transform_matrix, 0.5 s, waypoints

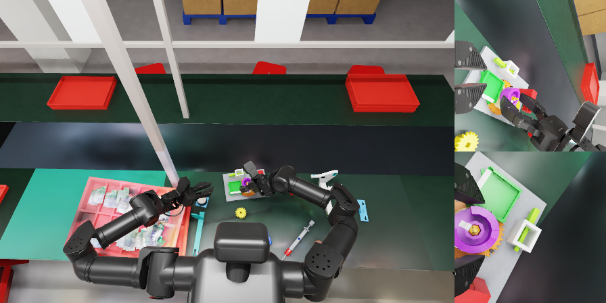R 495 -54 64, 39 31 -87, 63 -77 1, 73. L 421 137 174, 55 -65 -53, -77 -64 0, 19. Camera -89 12 1319, 53 3 -85, 3 -100 -2
right matrix: 0.669 0.635 0.387 0.495 0.554 -0.773 0.309 -0.054 0.495 0.008 -0.869 0.064; gripper: 0.073
left matrix: 0.337 -0.767 0.545 0.421 -0.408 -0.641 -0.650 0.137 0.849 -0.003 -0.529 0.174; gripper: 0.019

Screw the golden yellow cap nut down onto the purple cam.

right matrix: 0.602 0.733 0.317 0.450 0.674 -0.679 0.290 -0.068 0.428 0.039 -0.903 0.108; gripper: 0.066
left matrix: 0.338 -0.767 0.545 0.421 -0.408 -0.642 -0.649 0.137 0.848 -0.003 -0.530 0.174; gripper: 0.020
